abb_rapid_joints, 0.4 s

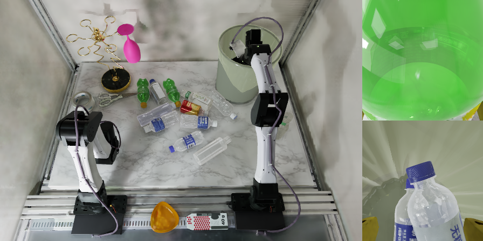R joints 1 145 145 -56 -6 -31, 617 -291 137, 55 10 -83, 46 -86 20, 73. L joints -3 119 19 76 -68 -23, 297 442 50, 40 90 -16, 92 -40 1, 87. Camera -164 -10 951, 50 0 -87, -1 -100 -1
T_ROB_R: MoveAbsJ [1.0,144.6,144.9,-56.4,-6.1,-30.7], vmax, fine, tool0;
T_ROB_R: g_MoveTo 72.7;
T_ROB_L: MoveAbsJ [-2.9,119.0,18.5,76.1,-68.3,-22.8], vmax, fine, tool0;
T_ROB_L: g_MoveTo 87.4;

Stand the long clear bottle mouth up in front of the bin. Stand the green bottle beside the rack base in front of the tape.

T_ROB_R: MoveAbsJ [-0.3,139.9,147.4,-56.2,-9.7,-25.5], vmax, fine, tool0;
T_ROB_R: g_MoveTo 73.4;
T_ROB_L: MoveAbsJ [-7.7,114.7,17.7,66.2,-72.6,-29.6], vmax, fine, tool0;
T_ROB_L: g_MoveTo 87.7;
